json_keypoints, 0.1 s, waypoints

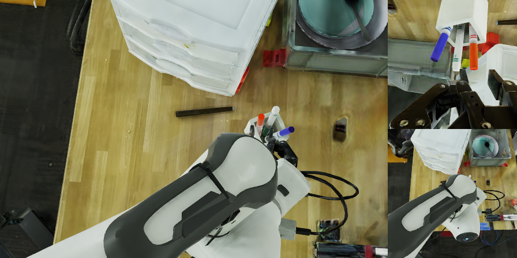R 731 -162 181, 65 37 -67, -59 79 -13, 28. Camera 513 -197 955, 17 17 -97, 71 -70 0
{"arm": {"points": [653.6, -206.4, 261.2, 745.4, -180.8, 184.5, 717.2, -143.0, 178.1]}}

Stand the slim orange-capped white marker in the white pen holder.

{"arm": {"points": [635.9, -213.8, 295.3, 727.6, -187.3, 218.7, 699.3, -149.6, 212.6]}}
